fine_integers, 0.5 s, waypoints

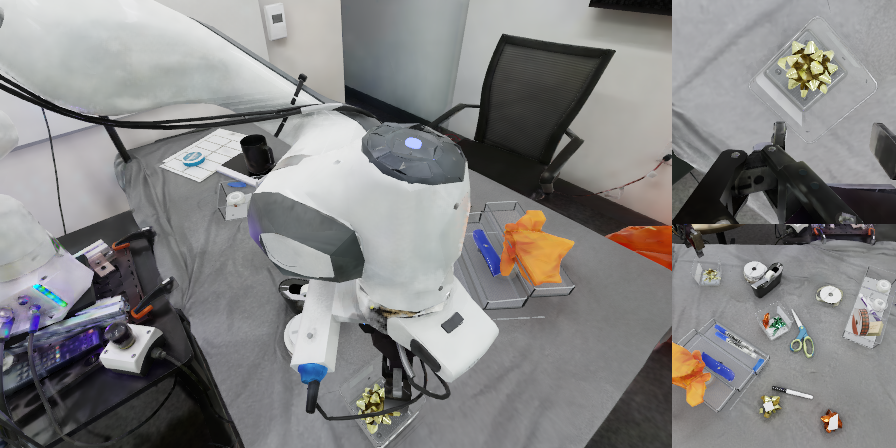R 423 -593 161, 3 0 -100, 71 71 2, 66. Camera 263 -724 617, 40 62 -67, 81 -58 -6
42285,-59313,16061,11880,28775,116,6626

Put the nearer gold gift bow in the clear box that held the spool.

41237,-58552,16318,11911,29139,-4,6584
